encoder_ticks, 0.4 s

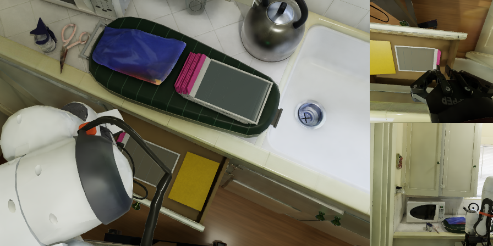R joints 28 22 -1 -151 -4 174 43, 368 187 -54, 1 0 -100, 21 98 0, 25. Camera 171 -82 997, 28 3 -96, 12 -99 0
2361,2297,2036,327,1998,4033,2533,25

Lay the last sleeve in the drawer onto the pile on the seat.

2354,2427,2039,388,2004,4095,2536,25
